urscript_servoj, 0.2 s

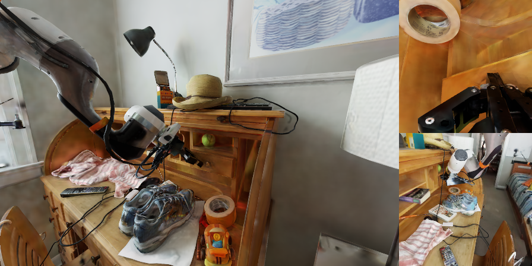R joints 0 40 -23 -96 -78 171 104, 763 -250 191, 57 -51 -64, 66 75 -1, 3. Camera 316 -596 438, 77 60 -19, 62 -79 1
servoj([0.0057, 0.6948, -0.4092, -1.6731, -1.3654, 2.9932, 1.8078])
rq_move(247)

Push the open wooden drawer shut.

servoj([0.0437, 0.5176, -0.4571, -1.8809, -1.4337, 2.9992, 1.8509])
rq_move(126)
